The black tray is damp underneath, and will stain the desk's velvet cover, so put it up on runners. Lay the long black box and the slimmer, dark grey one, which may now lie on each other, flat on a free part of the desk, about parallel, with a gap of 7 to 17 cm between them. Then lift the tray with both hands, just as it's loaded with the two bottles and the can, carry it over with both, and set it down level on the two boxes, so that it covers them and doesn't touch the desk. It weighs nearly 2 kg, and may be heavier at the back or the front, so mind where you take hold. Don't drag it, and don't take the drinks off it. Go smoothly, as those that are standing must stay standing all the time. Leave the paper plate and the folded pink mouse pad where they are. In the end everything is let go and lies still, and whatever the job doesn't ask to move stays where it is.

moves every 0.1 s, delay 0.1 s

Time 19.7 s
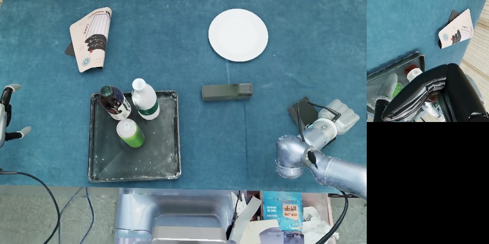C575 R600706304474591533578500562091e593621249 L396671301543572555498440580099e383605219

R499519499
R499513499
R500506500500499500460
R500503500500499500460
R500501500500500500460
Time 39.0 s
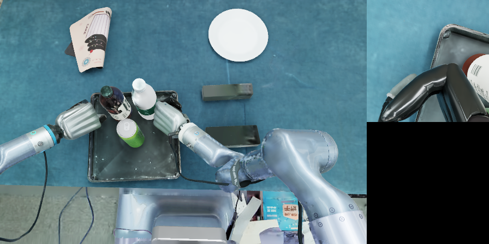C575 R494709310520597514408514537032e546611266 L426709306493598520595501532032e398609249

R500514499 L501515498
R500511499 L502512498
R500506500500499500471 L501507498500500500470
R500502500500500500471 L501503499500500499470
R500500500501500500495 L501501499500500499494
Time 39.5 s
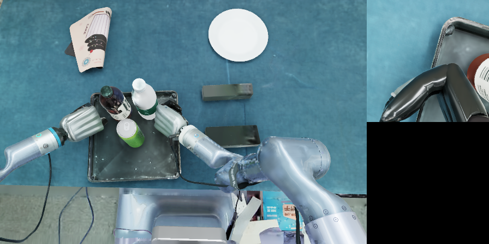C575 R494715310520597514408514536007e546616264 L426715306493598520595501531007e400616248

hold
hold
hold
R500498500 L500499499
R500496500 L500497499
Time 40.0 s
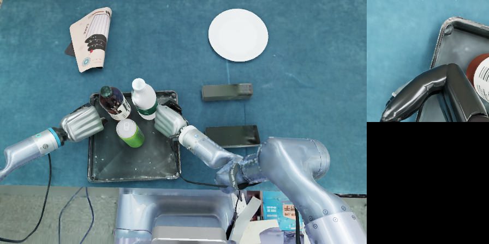C575 R494715310521597515408514536006e546616264 L426715306493598520595500531005e400616248

R499493501 L500494500
R499489503 L500490501
R499483505 L499484503
R498478507 L499479506
R498475510 L499476508
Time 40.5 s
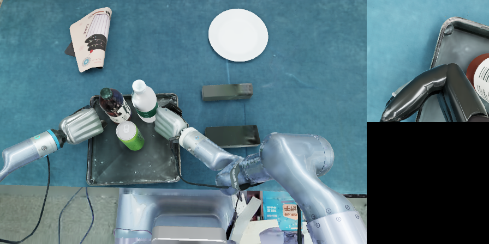C575 R494712307521597512408516535006e547612266 L426711303493598518595501531005e398611249

R498475509 L499476508
R498476509 L499477507
R498476509 L499478507
R499480509 L499481507
R499482509 L499484507
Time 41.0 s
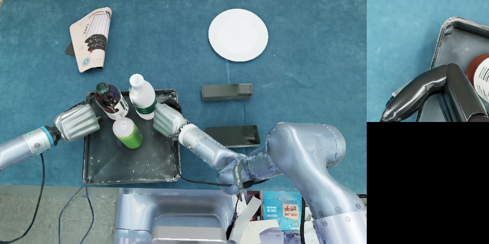C575 R494704307521597512408516535006e547605268 L426704303493598518595501531005e396603250

R498485509 L499487507
R498487509 L499489507
R499490508 L499492507
R499492508 L500493506
R498492508 L499494506
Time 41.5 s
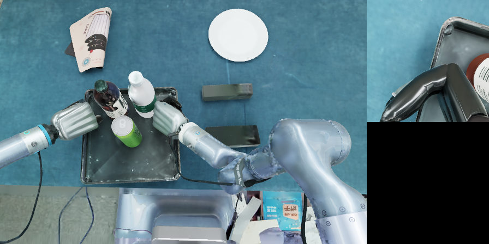C575 R494702308521597512408516535006e547602269 L426701304493598518595501531005e395600250

R498492508 L499494506
R499492508 L499494506
R499493507 L499495506
R499495506 L500496504
R499497503 L500498502
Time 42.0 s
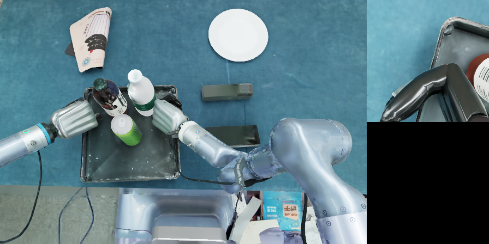C575 R494700309521597514408515536006e547602269 L426700305493598519595500531005e395600250

R499498502
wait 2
R502499502 L503500501
R504499502 L506500501
R511500503 L513501502
R516501503 L518501503
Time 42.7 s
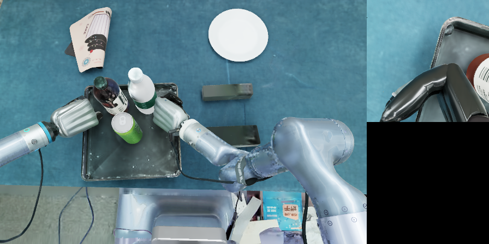C575 R495700310521597515408514536006e549602269 L427700306493598520595500532005e396599251

R524501505 L525501505
R528500506 L530501506
R534501508 L536501507
R538502508 L539501508
R540502508 L542502508
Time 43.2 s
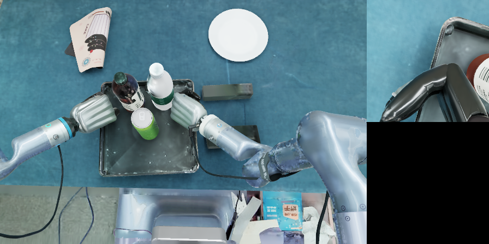C575 R511700314520597515408513537006e560600269 L442700310493598520595500532005e399599255

R541502509 L543502508
R541502509 L542502508
R541502508 L542502508
R541503508 L543502507
R541503508 L543501507
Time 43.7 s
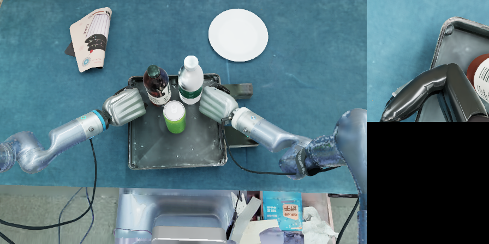C575 R529700318520597515408513537006e571599268 L460700314493598520595500532005e405601259

R541502508 L543501508
R542502508 L543501508
R542503508 L543501508
R541503508 L543501507
R540503508 L542501507
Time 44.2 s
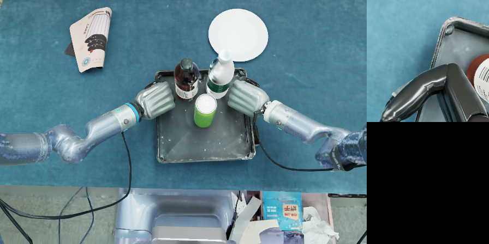C575 R549700323520597515408513536006e580600265 L480701319493598520595501532005e414606265

R539502508 L541501507499502500500
R534503506 L536502506
R529504505 L531502505
R521508503 L523506502
R516510502 L518507501
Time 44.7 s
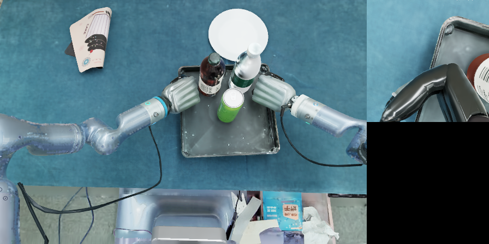C575 R565700327520597515408513536006e586604262 L497701323493598519595501531005e426609269

R509511500 L511508499
R505511499 L506507499
R502509499 L503506499
R501508498 L503505498
R501506498 L503502498
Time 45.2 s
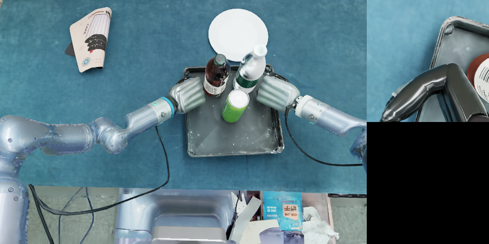C575 R568703327520597515408514536006e587609260 L500705323493598519595501531005e429612269

R501505499 L502501498
R501504499 L502500498
R501504498 L502500498
R501504498 L502500498
R501504498 L502500498
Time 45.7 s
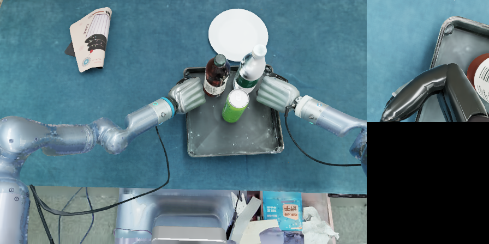C575 R568704327520597515408513536006e586610260 L500705323493598519595501531005e430612269

R501504498 L502500498
R501503499 L502500498
R501503499 L502501499
R500502499 L502501499
L502501498
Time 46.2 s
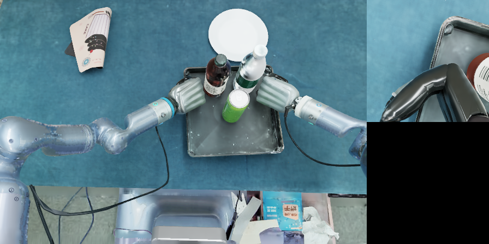C575 R568704327520597515408514536006e586610260 L500705323493598520595501531005e429612269

L501501498
L501501498
L501501498
R500500499499501500526 L501501498500500500526
R500500499499501500526 L501501498500500500526
R500500500500500500515 L501501498499500500516
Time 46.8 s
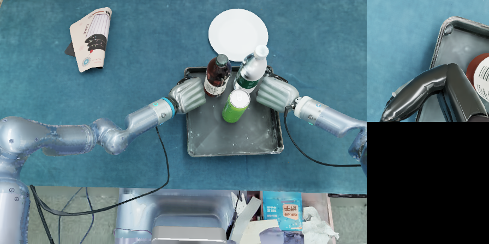C575 R568704327520597514408514537013e586610260 L501705323493598520595500530012e430612269

R502501499500500499505 L497502501500499501506
R501502498 L496501502
R501502499 L498501501
hold
R501492500 L499492500
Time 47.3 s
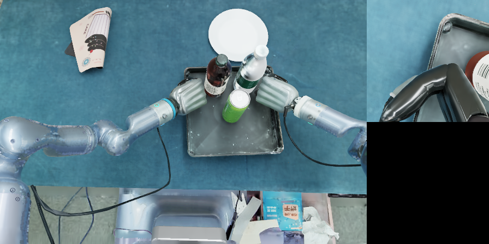C575 R568704327521597514408514537019e586607260 L501705323493598520595500531019e429611269

R500485499 L498484501
R505471500 L495470500
R510462498 L490462498
R525462494 L476463491
R536467488 L463468485
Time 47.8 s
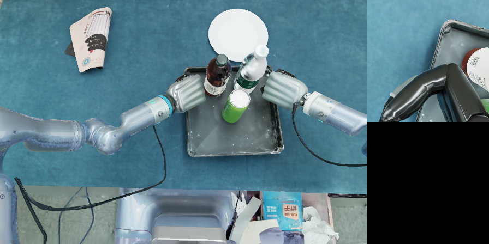C575 R571693326520597514408514537019e588598261 L498693321493598520595500530019e425602271

R533480487 L466479487
R522487491 L477485493
R509494496 L489493497
R504497499 L495498499
L499499500
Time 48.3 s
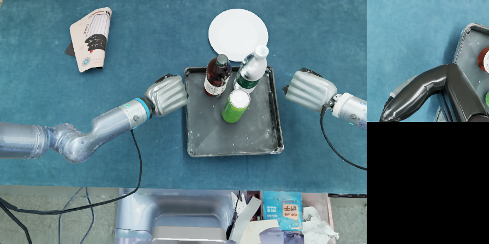C575 R582684322521597514408514537019e593591258 L487685316493598520595501531019e415592268

hold
hold
hold
hold
hold
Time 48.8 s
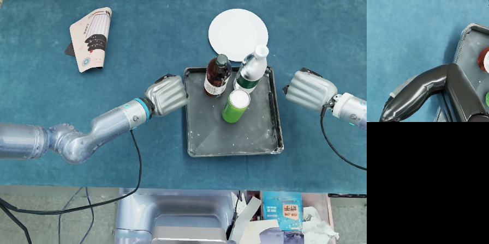C575 R582684322521597514408514537019e593591258 L487685316493598520595501531020e415592268

hold
hold
hold
hold
hold
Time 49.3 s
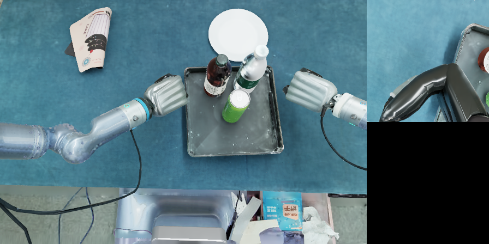C575 R582684322521597514408514537019e593591258 L487685316493598520595501531020e415592268

hold
hold
hold
hold
hold
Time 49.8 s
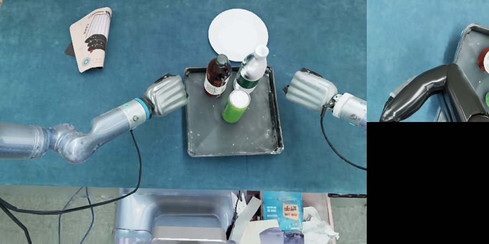C575 R582684322521597514408514537019e593591258 L487685316493598520595501531020e415592268

done
